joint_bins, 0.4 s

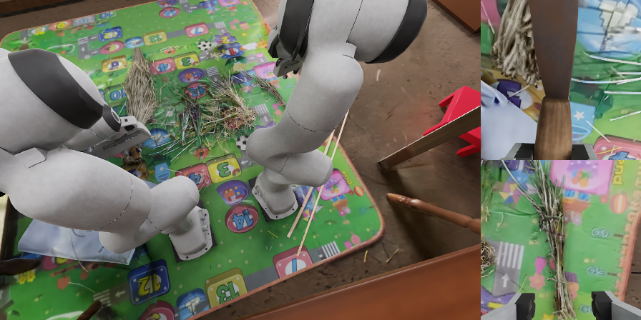R joints -50 8 15 -136 -3 143 5, 418 -486 190, 0 1 -100, 13 -99 -1, 46. L joints 12 3 4 -151 4 134 50, 342 302 134, -33 -4 -94, 13 -99 0, 24. Camera -139 6 860, 34 -14 -93, -39 -92 0

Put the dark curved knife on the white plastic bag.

128 128 128 128 128 128 128 151 142 127 143 123 124 132 123 0
